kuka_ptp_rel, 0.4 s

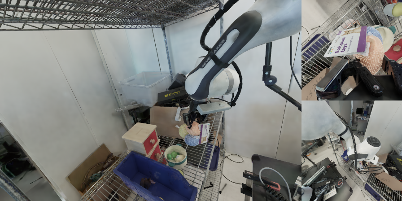R joints -6 16 -11 -124 22 150 -1, 592 -163 209, 24 8 -97, 53 83 20, 45. Camera 358 331 612, 65 -66 -36, -75 -61 -23

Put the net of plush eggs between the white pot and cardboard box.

PTP_REL {A1 -2.30, A2 4.39, A3 1.54, A4 0.79, A5 2.89, A6 5.01, A7 -4.21}
GRIP(5.6)
